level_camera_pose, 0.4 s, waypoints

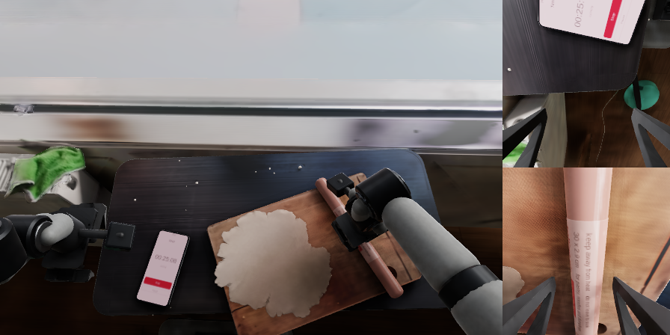R 195 715 192, 0 100 -1, 88 1 47, 60. L -330 616 139, -1 100 -3, -2 -3 -100, 89. Camera 750, -4 89 45, 100 5 0
R549679298500600499588501547060 L418654285499600497498497400089

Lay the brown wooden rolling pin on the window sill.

R549679298500600500589500546059
